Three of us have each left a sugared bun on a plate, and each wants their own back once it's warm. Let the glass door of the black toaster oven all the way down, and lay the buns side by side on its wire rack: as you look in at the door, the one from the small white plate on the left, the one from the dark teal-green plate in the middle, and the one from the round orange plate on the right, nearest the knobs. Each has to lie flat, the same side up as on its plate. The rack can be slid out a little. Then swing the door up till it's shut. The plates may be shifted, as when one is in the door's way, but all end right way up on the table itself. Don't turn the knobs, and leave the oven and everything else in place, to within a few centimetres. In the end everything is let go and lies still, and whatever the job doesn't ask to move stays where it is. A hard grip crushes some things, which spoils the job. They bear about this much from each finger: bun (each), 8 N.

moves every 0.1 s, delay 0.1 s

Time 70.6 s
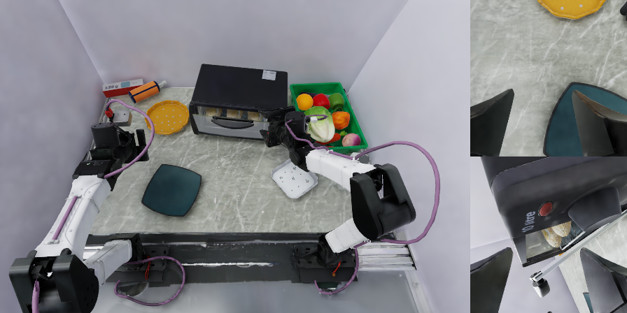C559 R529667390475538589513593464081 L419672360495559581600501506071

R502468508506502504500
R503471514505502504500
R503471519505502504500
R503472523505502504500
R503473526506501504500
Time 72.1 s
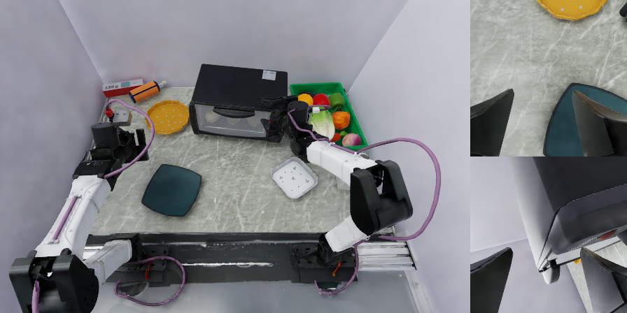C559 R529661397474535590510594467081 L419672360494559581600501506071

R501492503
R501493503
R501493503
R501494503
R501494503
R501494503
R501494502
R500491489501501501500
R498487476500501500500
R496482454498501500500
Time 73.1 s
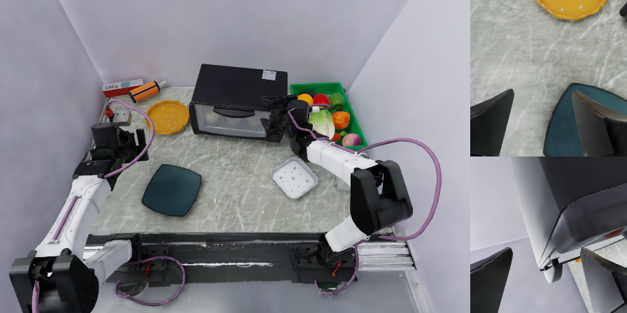C559 R530659397474534591509594468081 L419672360494559581600501506071

R494482434495501498500
R492501429490498496500
R494526437484498494500
R499548460481499492500
R501560474480499491500
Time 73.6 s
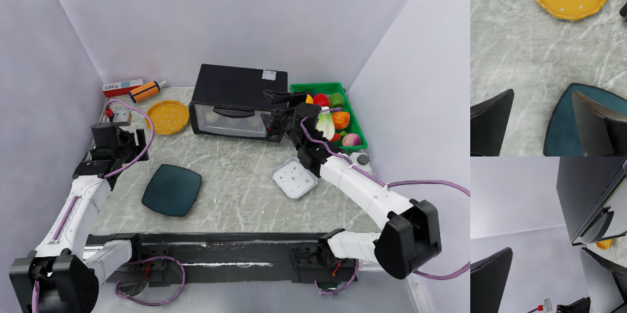C559 R527638380475522594503598478081 L419672360494559581600501506071

R501559481482498491500
R500553483484497492500
R499548483486497493500
R498546483486496493500
R498542484487496494500
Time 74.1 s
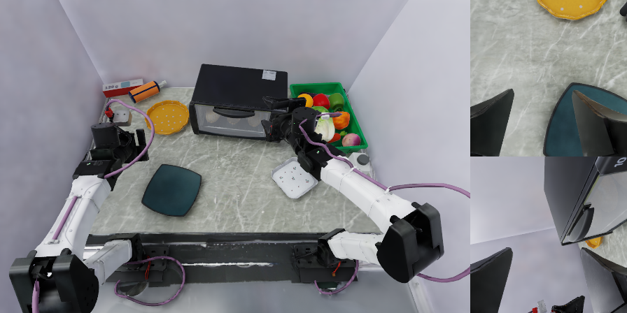C559 R528646379477530592506595470081 L419672360494559581600501506071

R498528488491497495500
R498515492495497498500
R498505495498498499500
R499500498
R499498500
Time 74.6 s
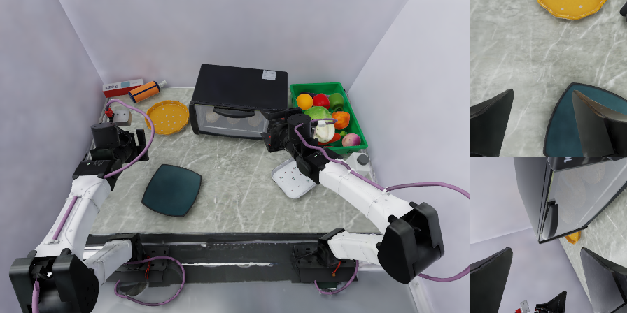C559 R528653375476539589511592462081 L419672360494559581600501506071

R499498501
R500498501
R500498501
R500498501
R500498501
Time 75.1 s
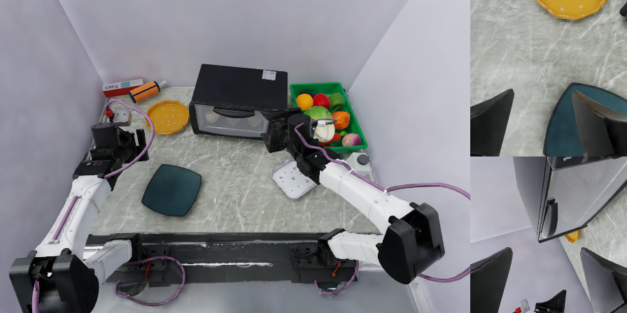C559 R527653375476539589511592462081 L419672360494559581600501506071

R500498501
R500498501
R500498501
R500498501
R500498501
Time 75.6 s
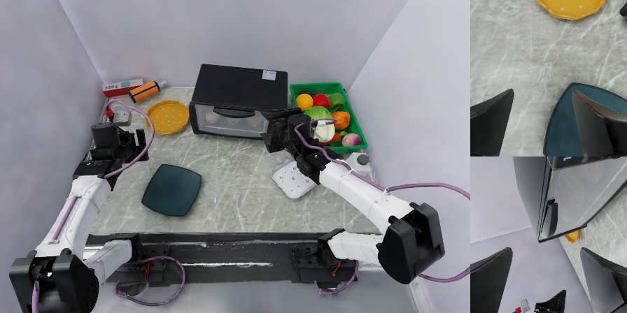C559 R527653375476539589511592462081 L419672360494559581600501506071

R500498501
R500498501
R500498501
R500498501
hold
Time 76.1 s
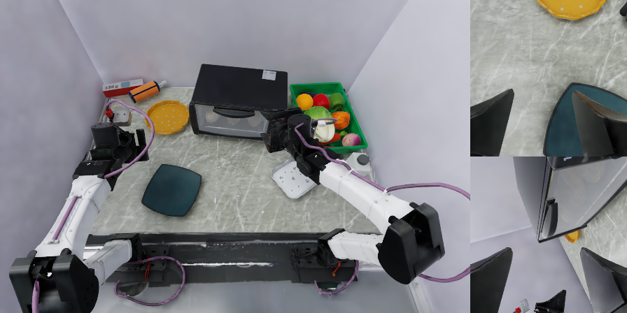C559 R527653375476539589511592462081 L419672360495559581600501506071

done
